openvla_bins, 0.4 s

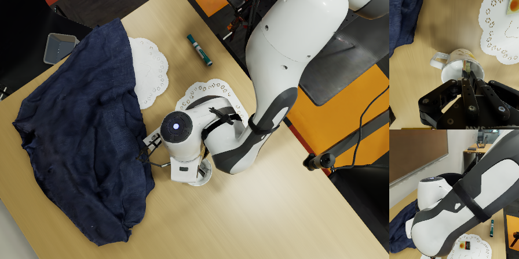R 3 105 1018, 12 32 94, 77 -63 12, 9. Camera 1129, 0 -15 -99

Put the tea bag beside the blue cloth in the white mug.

128 128 131 128 128 129 70
